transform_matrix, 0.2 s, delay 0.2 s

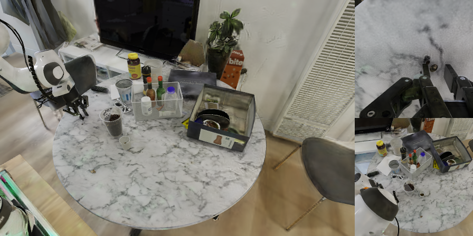R 450 343 14, 4 -25 -97, 99 11 1, 27. Camera 131 -473 735, 59 41 -70, 59 -81 3
matrix: -0.102 0.994 0.040 0.450 0.963 0.109 -0.248 0.343 -0.251 0.013 -0.968 0.014; gripper: 0.027

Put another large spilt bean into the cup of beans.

matrix: -0.102 0.994 0.038 0.448 0.963 0.108 -0.247 0.343 -0.250 0.012 -0.968 0.013; gripper: 0.000
